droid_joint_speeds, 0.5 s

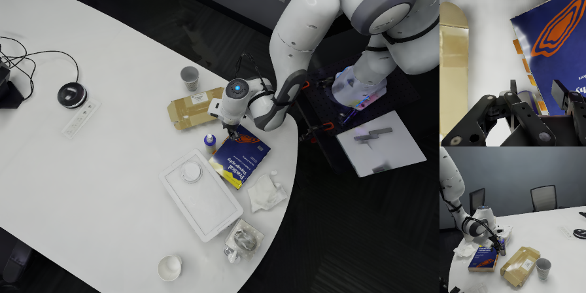R joints -10 37 2 -130 -3 171 -9, 522 -53 108, 5 2 -100, -5 100 2, 50. Camera 698 256 1096, -11 -26 -96, -92 39 0

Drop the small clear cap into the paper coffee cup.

[0.22, -0.03, -0.03, -0.21, 0.01, 0.23, 0.05, 0.43]
